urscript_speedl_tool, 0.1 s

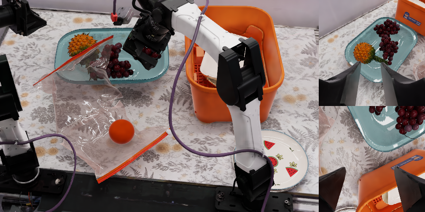R -23 936 1039, -36 85 38, 39 -23 89, 87. L -335 855 1101, 73 19 66, 67 -2 -74, 34. Camera 1145, 0 74 67, 100 0 0

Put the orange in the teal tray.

speedl(in_tool([0.005, -0.143, -0.006, 0.30, -0.08, -0.40]), a=5) # right
rq_move(0) # right
speedl(in_tool([0.000, 0.000, 0.000, 0.00, 0.00, 0.00]), a=5) # left
rq_move(160) # left
